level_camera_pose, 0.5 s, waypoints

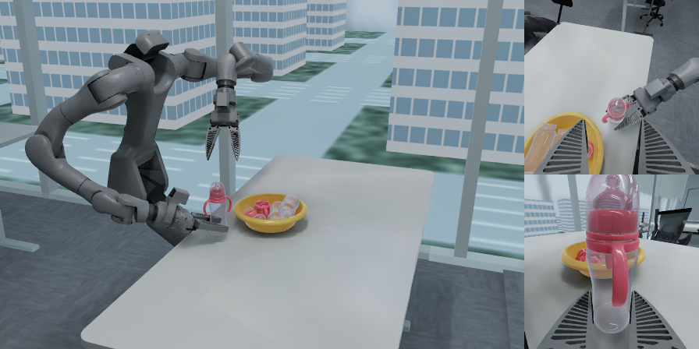R -142 804 1703, 86 34 37, 40 -1 -92, 65. L -135 580 1767, -3 83 -56, -100 0 5, 88. Camera 848, 0 34 94, 100 0 0
R465701676586534537540499408065 L466645692497583444400500505088

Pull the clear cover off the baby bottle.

R461705682586534538540499409047 L463653686502599488415508552083
